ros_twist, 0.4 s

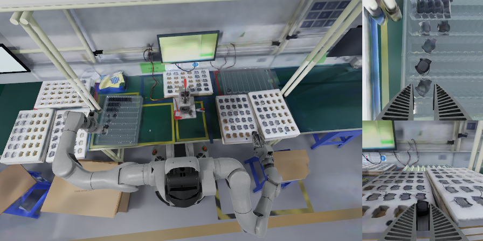R 301 -552 62, 96 -4 -29, -3 -100 1, 25. L 421 543 60, 22 -2 -98, -9 -100 0, 42. Camera -167 9 1290, 46 -3 -89, -8 -100 -1

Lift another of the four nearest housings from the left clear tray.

right_twist: {linear: {x: 0.001, y: 0.000, z: -0.006}, angular: {x: 0.00, y: 0.00, z: 0.00}}
right_gripper: {position: 0.020}
left_twist: {linear: {x: 0.000, y: 0.000, z: 0.000}, angular: {x: 0.00, y: 0.00, z: 0.00}}
left_gripper: {position: 0.042}
